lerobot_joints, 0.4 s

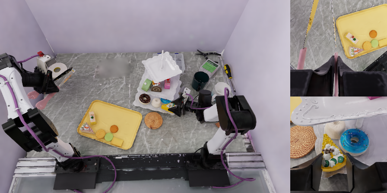R joints 1 96 20 44 -59 -28, 295 -165 51, 43 86 -28, 89 -45 -2, 44. L joints 33 89 94 -86 43 63, 279 376 257, 46 -52 -72, -60 -78 17, 5. Camera -192 7 941, 52 -3 -85, -3 -100 2
{"right_j1.pos": 0.6, "right_j2.pos": 96.4, "right_j3.pos": 20.0, "right_j4.pos": 43.5, "right_j5.pos": -58.6, "right_j6.pos": -27.6, "right_grip.pos": 49, "left_j1.pos": 33.1, "left_j2.pos": 89.2, "left_j3.pos": 93.7, "left_j4.pos": -86.3, "left_j5.pos": 43.4, "left_j6.pos": 63.2, "left_grip.pos": 6}

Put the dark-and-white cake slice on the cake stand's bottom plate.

{"right_j1.pos": 1.2, "right_j2.pos": 97.5, "right_j3.pos": 19.6, "right_j4.pos": 46.5, "right_j5.pos": -57.1, "right_j6.pos": -27.1, "right_grip.pos": 0, "left_j1.pos": 33.1, "left_j2.pos": 89.2, "left_j3.pos": 93.7, "left_j4.pos": -86.3, "left_j5.pos": 43.4, "left_j6.pos": 63.2, "left_grip.pos": 0}
